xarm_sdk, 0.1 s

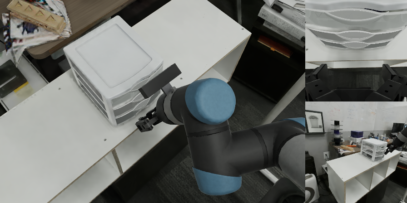R 545 -75 108, 46 0 -89, 0 -100 0, 85. Camera 316 141 785, 34 -30 -89, -65 -76 1
arm.set_servo_cartesian([545.2, -75.3, 108.0, -179.8, -27.3, -0.2])
arm.set_gripper_position(847)

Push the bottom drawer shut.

arm.set_servo_cartesian([533.3, -76.1, 115.7, -179.7, -26.9, -0.5])
arm.set_gripper_position(850)
